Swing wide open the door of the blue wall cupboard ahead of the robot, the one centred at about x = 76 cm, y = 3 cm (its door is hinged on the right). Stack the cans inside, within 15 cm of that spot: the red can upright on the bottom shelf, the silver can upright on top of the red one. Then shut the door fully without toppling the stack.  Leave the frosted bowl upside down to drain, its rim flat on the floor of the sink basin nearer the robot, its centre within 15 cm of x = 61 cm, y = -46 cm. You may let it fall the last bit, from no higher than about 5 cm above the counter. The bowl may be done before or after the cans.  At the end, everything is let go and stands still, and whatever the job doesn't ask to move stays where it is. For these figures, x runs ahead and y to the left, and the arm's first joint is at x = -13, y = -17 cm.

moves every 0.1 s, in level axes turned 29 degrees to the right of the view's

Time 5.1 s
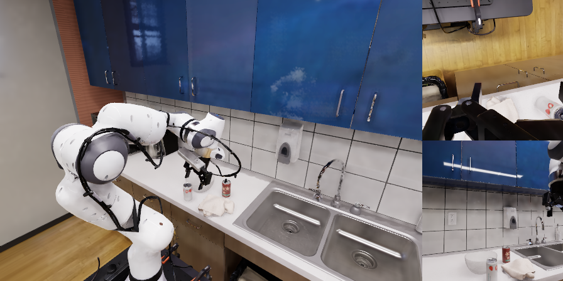C513 R414531362471595490406474523087e414443252

R500500500500500500460
R500500500500500500460
R500500500500500500460
R500500500500500500460
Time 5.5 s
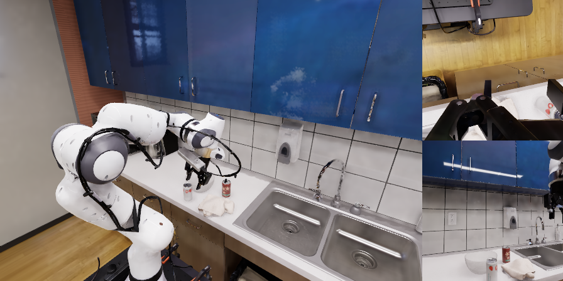C513 R414531362471595490406474523061e414443252

R500500500500500500460
R500500500500500500460
R500500500500500500468
R500500500500500500477
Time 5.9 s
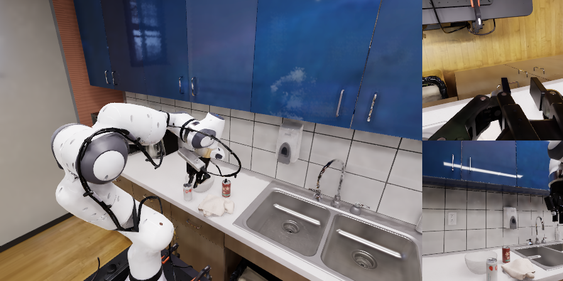C513 R414531362471595490406474523025e414443252

R500500500500500500486
R500500500500500500495
hold
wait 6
R499505489497501504508
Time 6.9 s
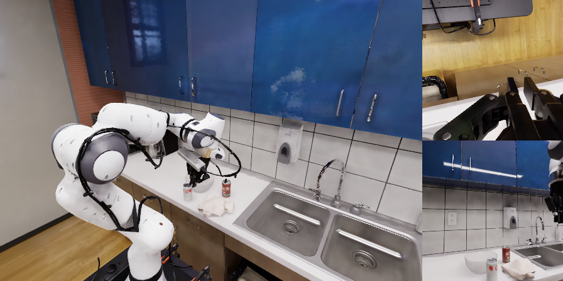C513 R414531362471595490406474523015e414443252

R498510478494501509508
R496513467492504512512
R494513461492505514506
R492508457494509513505
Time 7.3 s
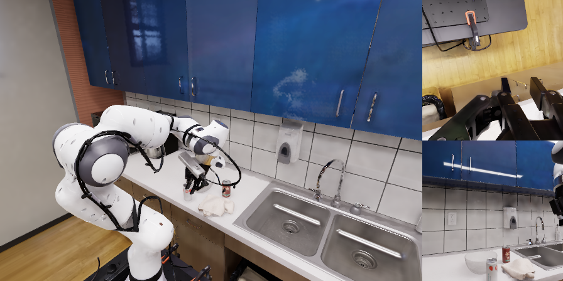C513 R413535355464592484409469529030e415443251

R490504454496512512500
R488495452498515510500
R486488450499518509500
R488464463502519509500
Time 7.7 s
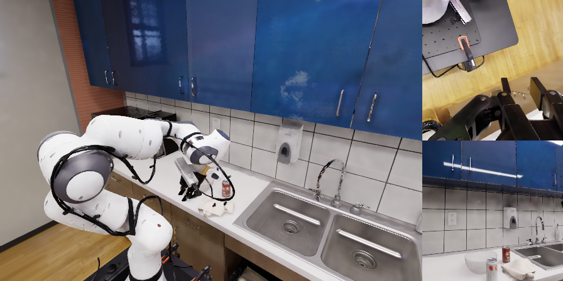C513 R412536343453586483417463541030e412448242

R490442476505519508500
R492426488507518508500
R494418493507517508500
R490415494508516509500
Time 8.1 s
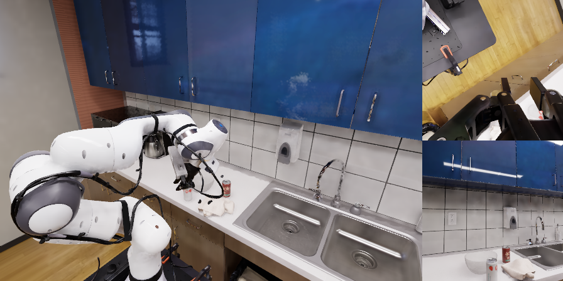C513 R409520338445583496428454552030e406458228

R487415493509516510500
R478419490511515511500
R471422486514514512500
R463426482517513513500
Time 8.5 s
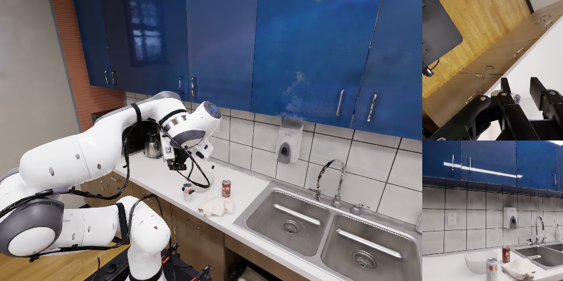C513 R403493337436575517443439555030e401468219

R458429479519512513500
R454432478520512512500
R453435478521512512500
R453437479521513512500
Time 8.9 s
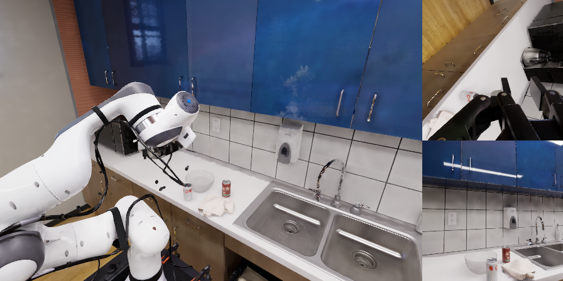C513 R392474333430563535455424547030e395482211

R454439482521514512500
R455440485522514513500e454567495
R455441487522514513500e453565501
R454442490521514514500
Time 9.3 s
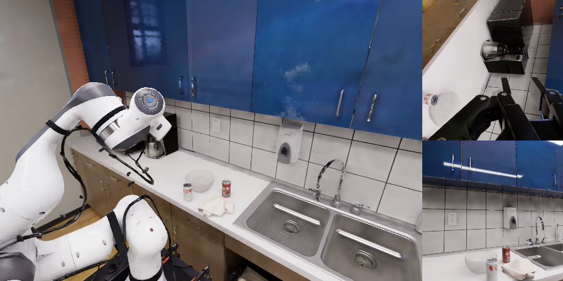C513 R376451327428541556472409531030e383501209

R454443492520515515500
R451443493519512515500
R468462498514512512500e335526688
R466461501515513513500e340517767
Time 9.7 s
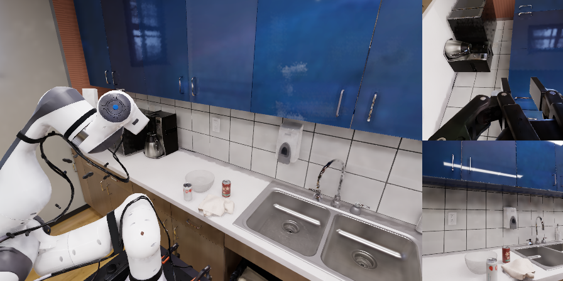C513 R365438323427523565486403519030e365512216

R460454504517515515500e380510831
R449443502521516518500e442507867
R435437499524516519500e511507880
R438452497522514513500e537507831
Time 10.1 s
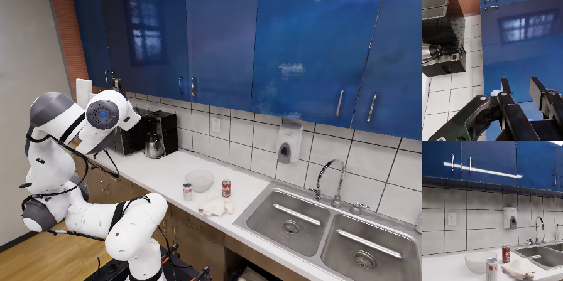C513 R361426324430504571507401513030e336514260

R426456496522516511500e586507816
R432477499517515504500e595507766
R422482505516516506500e608508726
R431499511511515502500e601507677
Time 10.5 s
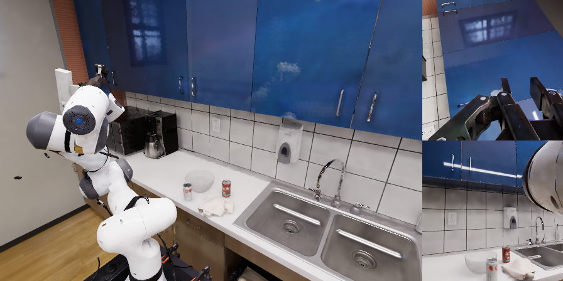C513 R352408319435481573523403495030e339514310

R426495516509517506500e601508640
R443502519505513505500e580506594
R463501516502509505500
R483499507501503503500
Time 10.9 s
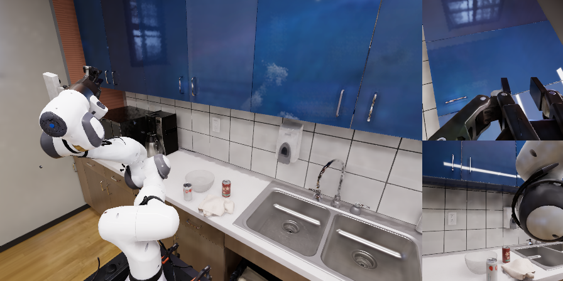C513 R336408325449473581525405484030e364517344

R491496494500498502500
R492496489500496502500
R493496491500497501500
R495496494
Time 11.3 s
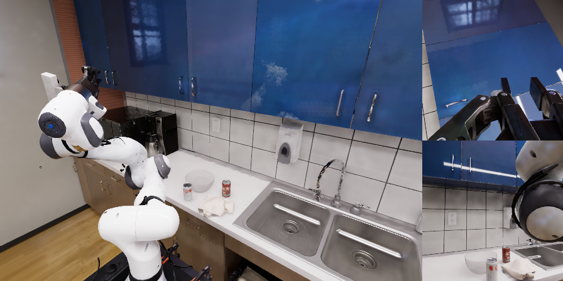C513 R334408324447472580526405484030e364517344

R497496497
R498497499
R499497500
R500498500
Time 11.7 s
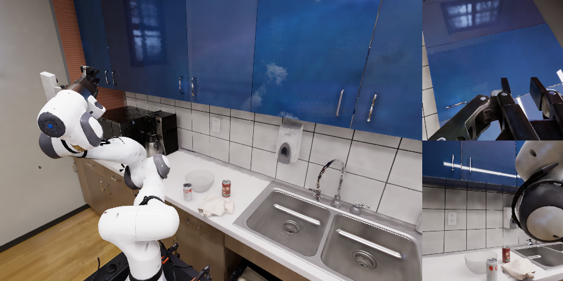C513 R334408323447472580527405485030e363517344

hold
hold
hold
hold
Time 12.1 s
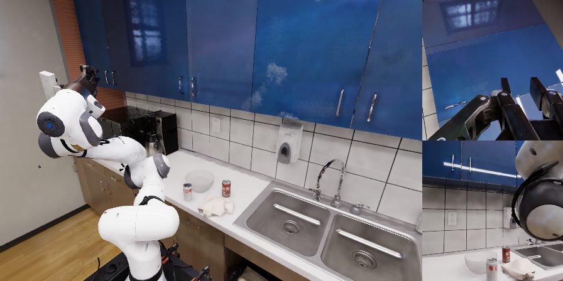C513 R334407323447472580527405484030e363516344

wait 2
R501500499e501500501
R504495494502500501500e498497498
R510488486503499503500e492494493
R518480476505499506500e485490486
R529472468507498508500e477487478
R542466461508498511500e469483469
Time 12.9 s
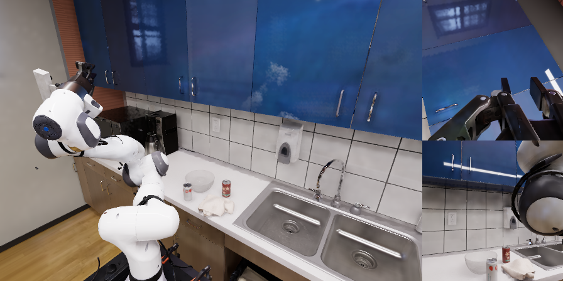C513 R338401316448464577533408479030e361513342

R554462457508498512500e462481459
R567461456508499513500e459477451
R580463459507499515500e458474443
R593466464505500517500e459472436
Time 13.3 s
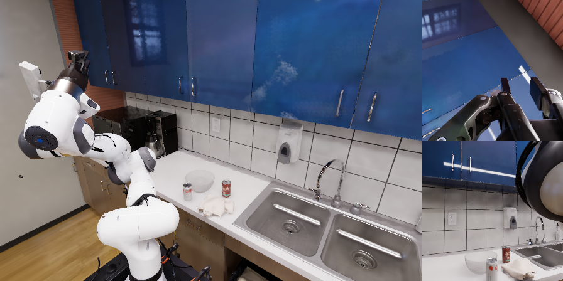C513 R357389301453448572548417471030e352505330

R604473474503501518500e462469430
R613482486499501518500e467467423
R620493501495502518500e473464417
R623506518490502517500e480462412
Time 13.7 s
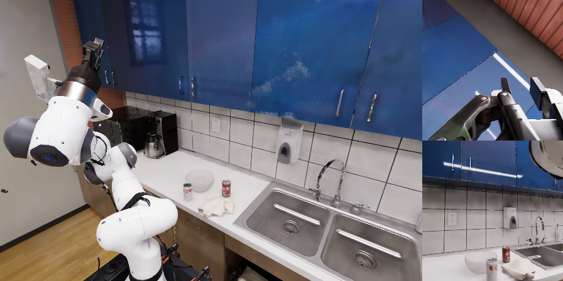C513 R386383294465438570563429469030e344497314

R622521535485501515500e488460407
R616537553480500512500e497459404
R605553570475499508500e508458403
R589569584470497503500e518458404
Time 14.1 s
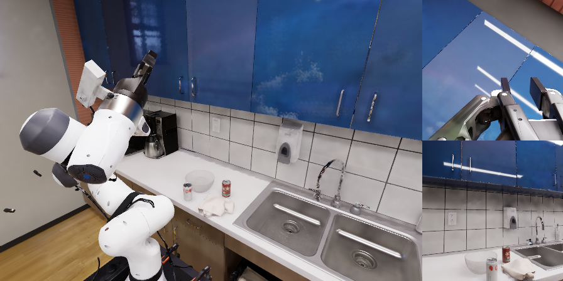C513 R428393306478445580577440480030e342484286

R570584595466494497500e529458407
R539564572474494494500e525470433
R524573574473491490500e532470437
R512587578470489485500e539470441
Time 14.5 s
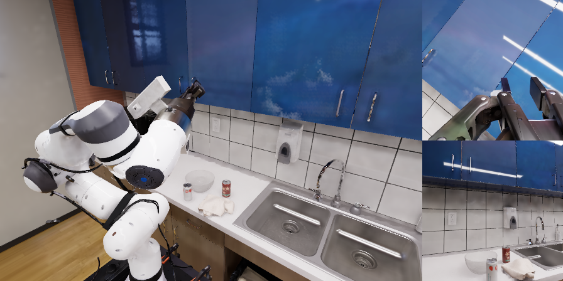C513 R444411325474464590579439498030e348474267

R501610587465485479500e549468439
R493584566474486481500e540475453
R482589561475481477500e548473455
R473599556474476471500e554472460
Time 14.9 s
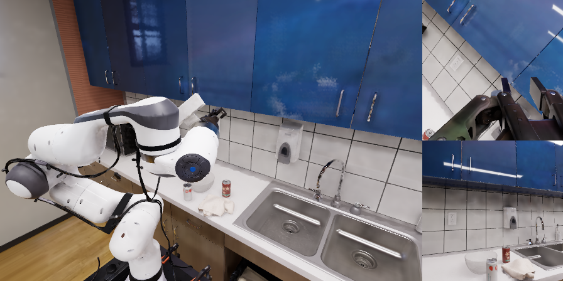C513 R446442348459499591568433530030e362465251

R462616554471470464500e563470462
R453622548473463460500e570469467
R449620537476458458500e573469475
R449613524480454456500e571471485
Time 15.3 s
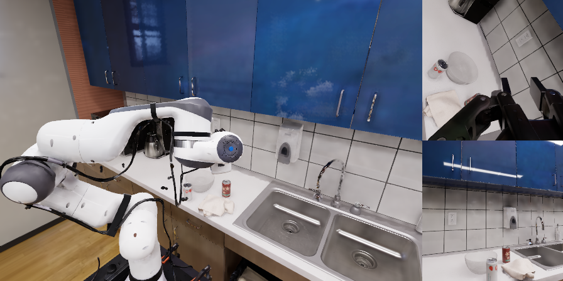C513 R437473360442534574537430561030e377458243

R452604513484451456500e567473494
R456594505489448457500e562476502
R462583499492447460500e556479507
R467574495495447462500e550481512
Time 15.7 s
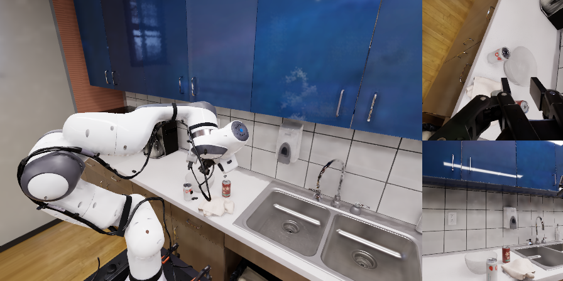C513 R423506363437570532473441576030e397450243

R473564494497447465500e544484515
R478554494499448468500e538486516
R482545495500451472500e532488517
R486537496501454475500e527491516
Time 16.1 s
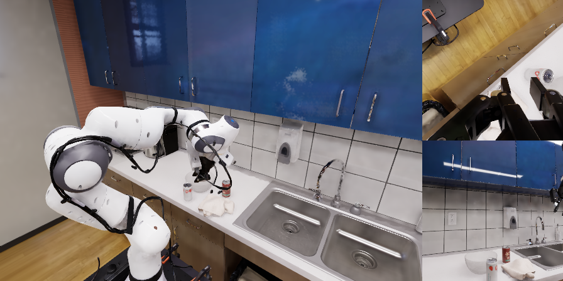C513 R417523362451587504430458557030e408445247

R489530497502459479500e521493514
R491523498503464482500e516495511
R493516499503469486500e512497508
R496509499503476489500e508498504
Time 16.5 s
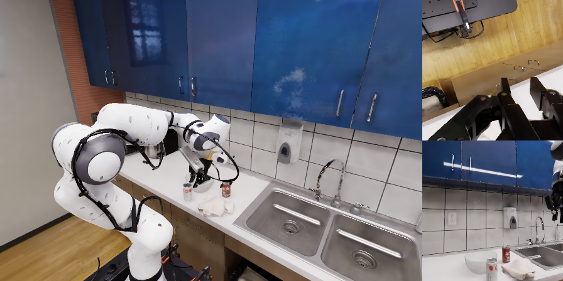C513 R414530362463593492412469537030e413443252

R498504499503482492500e505500500
R500501498503486493500
R500499498503488494500
R500499498503488495500
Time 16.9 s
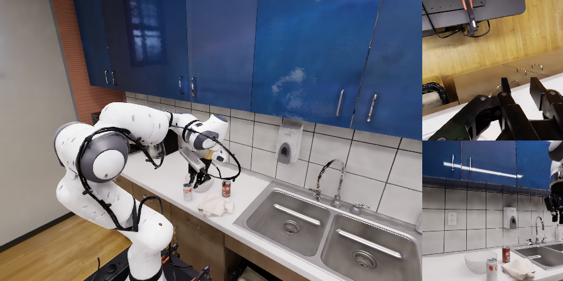C513 R414531362466594490410471531030e414443253

R498499498503491496500
R499499498502494497500
R499499498501497498500
R500499498
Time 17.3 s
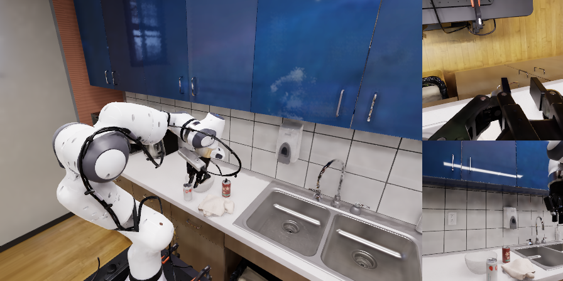C513 R414531362471595489406474523030e414443253

R500499498
hold
hold
R500501498
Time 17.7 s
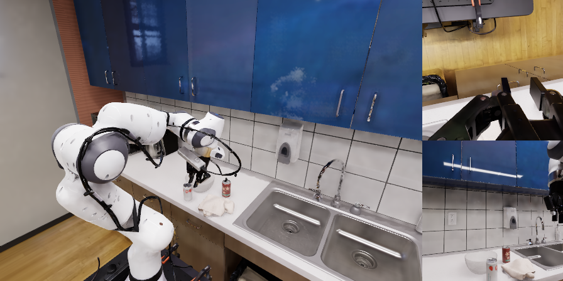C513 R414530362471595490406474522030e414443252

R500502498
R500502498
R500501498
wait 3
R492503511503501499500
R483507523506501497500
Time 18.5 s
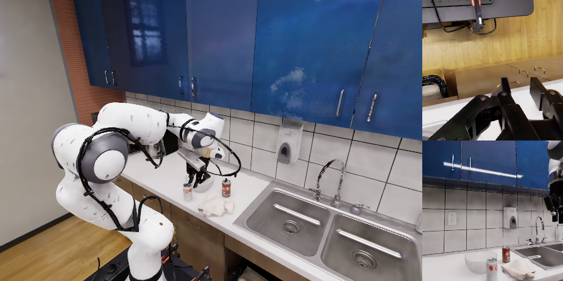C513 R413531363472596491406475522030e414443252

R474510534508501495500
R474509528506501496500
R471511531506502497500
R470512535507502497500
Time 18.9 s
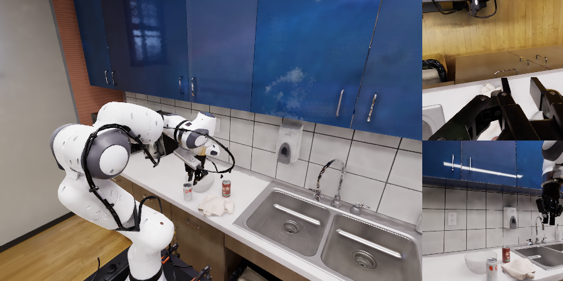C513 R408533370478598498404479519030e413443254

R467514540508503497500
R472511531506502498500
R471512532506502498506
R470512535506502497506
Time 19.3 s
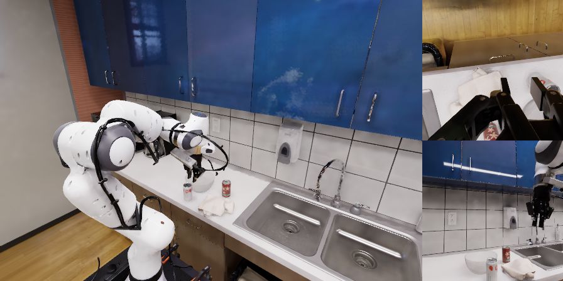C513 R401536379483598506403482518033e412441258

R466513541508503496500
R471511532505502498500
R470512534505502498500
R471511537506502497500
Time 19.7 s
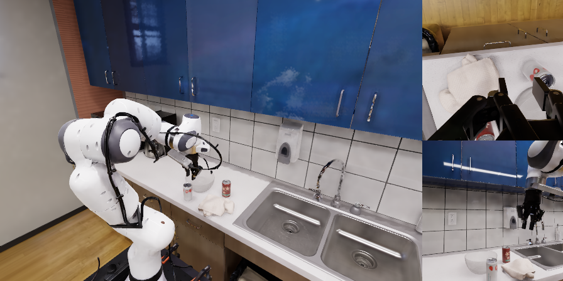C513 R395538386486598512403484518035e411440262

R467511543508502496500
R473510535506502496500
R472511536506501496500
R471511539506501496500
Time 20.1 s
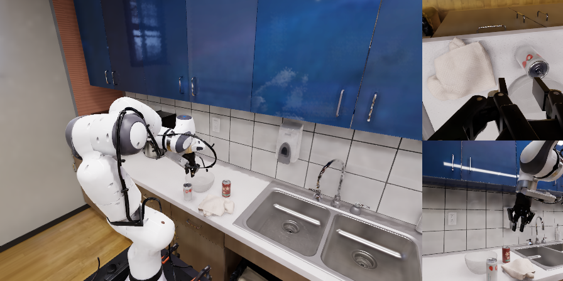C513 R387541396491597521402488517035e410439270

R468512544507502495500
R474511535505502497500
R473512537506502497506
R473512540507502496506
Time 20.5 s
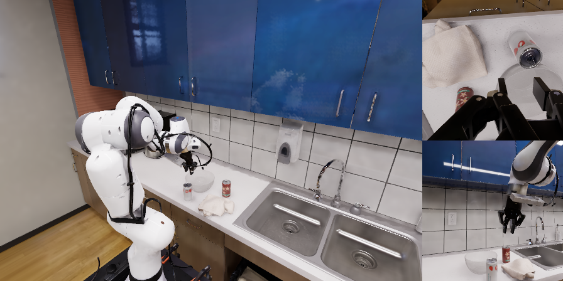C513 R380544405497596529402492517039e408438279

R469513545508502495500
R473511536505501498500
R471512538505501498500
R471512541507502498500
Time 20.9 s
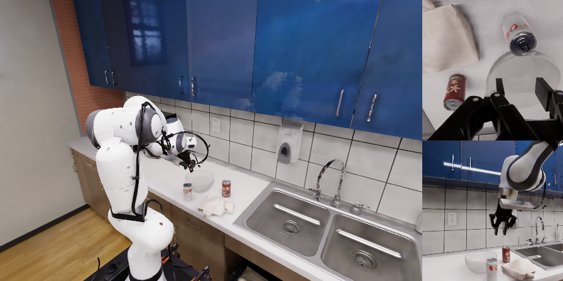C513 R374546413503593535402496517042e407439288

R467513546508502497500
R471512536506502499500
R470514537506501500500
R469513541507501499500
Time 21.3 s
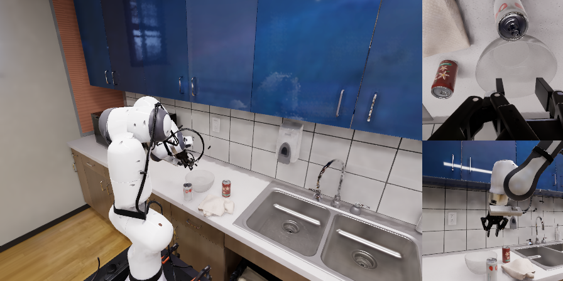C513 R368548422508590543402500517042e407440299

R465514545508501498500
R470512536505502500500
R468514537505502499505
R468514539506502497505
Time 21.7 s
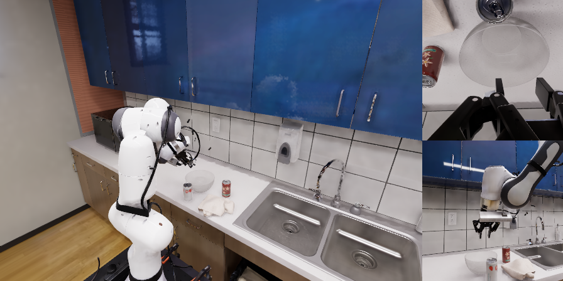C513 R361551432510586550401502517045e408443309

R465515543507503495505
R472513535505503497500
R472516536506503497500
R472517539508503496500
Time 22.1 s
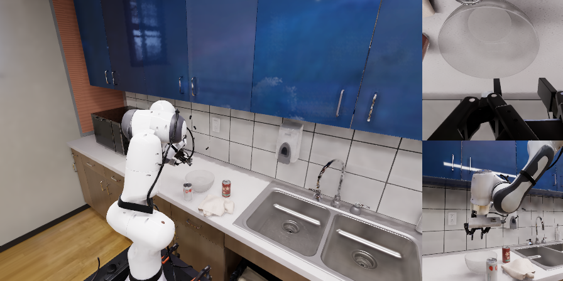C513 R354553440514582556402505518047e406448319

R469519543510503494500
R474517534507503495500
R473523531508503494500
R475525529510503493500
